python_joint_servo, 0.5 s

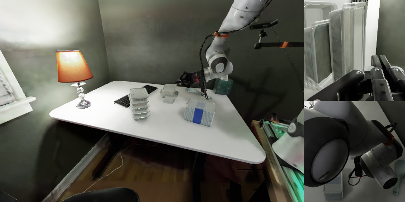R joints -23 27 -22 -127 113 115 -60, 562 -303 152, 90 24 -36, 35 9 93, 6. Camera 323 506 414, 43 -78 -45, -87 -48 0
arm.servo_j([-0.398, 0.466, -0.380, -2.219, 1.976, 2.013, -1.044])
arm.gripper.move(0.006)

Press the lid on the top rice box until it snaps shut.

arm.servo_j([-0.223, 0.473, -0.376, -2.066, 1.763, 2.412, -0.711])
arm.gripper.move(0.000)
